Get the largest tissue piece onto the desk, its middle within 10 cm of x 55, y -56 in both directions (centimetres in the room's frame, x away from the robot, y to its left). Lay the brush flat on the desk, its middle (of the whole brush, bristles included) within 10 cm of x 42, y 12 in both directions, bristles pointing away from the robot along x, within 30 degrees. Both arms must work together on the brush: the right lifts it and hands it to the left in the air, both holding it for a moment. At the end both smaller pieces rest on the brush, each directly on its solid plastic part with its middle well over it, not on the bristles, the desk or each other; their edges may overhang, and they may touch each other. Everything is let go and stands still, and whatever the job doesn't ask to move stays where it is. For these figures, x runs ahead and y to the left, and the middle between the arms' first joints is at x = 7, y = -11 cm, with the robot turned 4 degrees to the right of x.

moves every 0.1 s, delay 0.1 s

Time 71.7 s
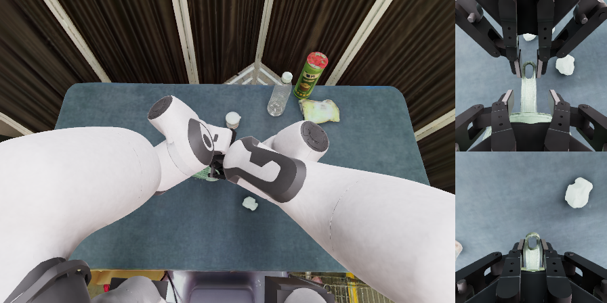C568 R515687311467594509475500403019e552548227 L506687312548587488477500403046e449551241

L501501501500500499460
L499499500500500499460
L499498499500500500468
L498498499500500500478
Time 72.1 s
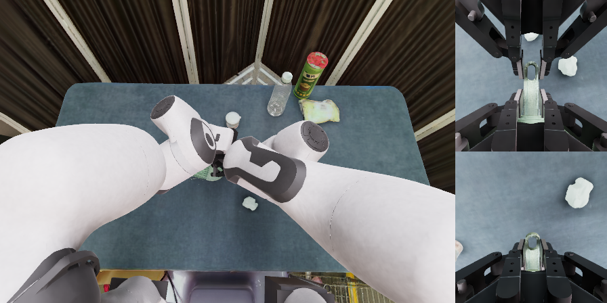C568 R515687311467594509475500403019e552548227 L507688313549587488477500403022e450551242

L498498499500500500479
L498498499500500500479
L498498499
L498498499
L498498499
L498498499
L498498499
L498498499
L498498499
L498498499
L498498499
L498498499
L499498499
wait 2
R502500499
R502500499499500500527
